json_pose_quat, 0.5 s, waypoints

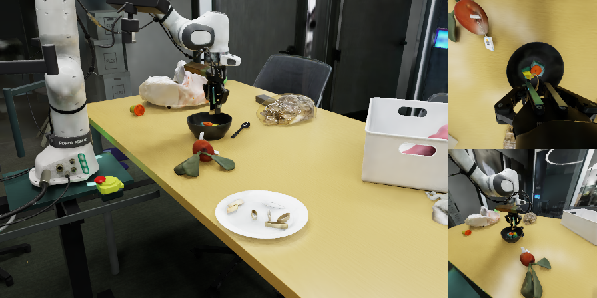R 492 -91 100, -3 0 -100, -10 99 0, 24. Camera -214 -1319 540, 48 79 -39, 85 -52 -1
{"arm": {"position": [0.492, -0.091, 0.100], "rotation": [0.017, 0.051, -0.999, -0.001], "gripper": 0.024}}

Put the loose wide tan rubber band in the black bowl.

{"arm": {"position": [0.477, -0.110, 0.066], "rotation": [-0.001, 0.075, -0.997, 0.003], "gripper": 0.000}}
